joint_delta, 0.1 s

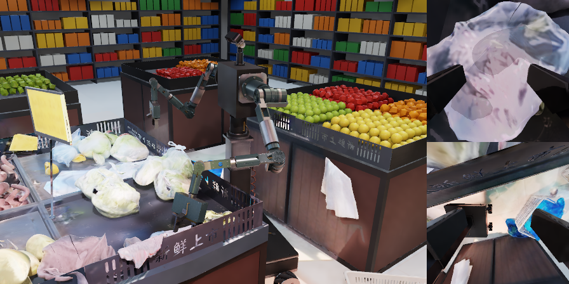R joints -70 72 100 -113 16 134 -5, 477 -426 190, 2 -3 -100, 1 -100 3, 80. L joints -94 -43 109 -95 -28 69 -52, 557 673 52, 31 20 -93, 53 -85 0, 78. Torso joints 168. Base. Camera 856 1996 950, -29 -89 -34, -95 31 0

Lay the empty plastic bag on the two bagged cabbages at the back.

L500500500500500500500494 B500500500
